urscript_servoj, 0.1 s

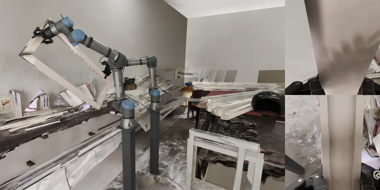R joints -56 -94 -91 -58 122 -46, 508 35 395, 2 65 -76, 100 -6 -2, 47. L joints -27 -95 -59 -56 48 64, 551 719 747, 88 27 -38, -4 -77 -64, 52. Camera -769 1497 600, 45 -87 -21, -89 -46 0
servoj([-0.9800, -1.6491, -1.5867, -1.0153, 2.1221, -0.8011]) # right
rq_move(119) # right
servoj([-0.4695, -1.6619, -1.0325, -0.9804, 0.8414, 1.1233]) # left
rq_move(105) # left

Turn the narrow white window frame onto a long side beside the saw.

servoj([-0.9804, -1.6469, -1.5625, -1.0551, 2.1039, -0.8103]) # right
rq_move(237) # right
servoj([-0.4654, -1.6623, -1.0558, -0.9731, 0.8345, 1.1216]) # left
rq_move(221) # left
